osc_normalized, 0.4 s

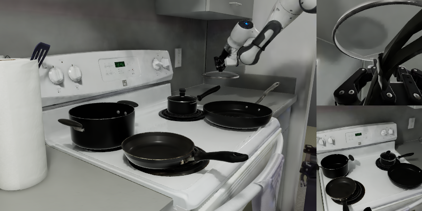R 684 -417 168, 49 -55 -67, 73 68 -2, 34. Camera 211 1130 335, 48 -84 -24, -87 -50 0

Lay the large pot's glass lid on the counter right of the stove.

[0.002, -0.056, -0.440, 0.002, 0.000, 0.000, 0.99]
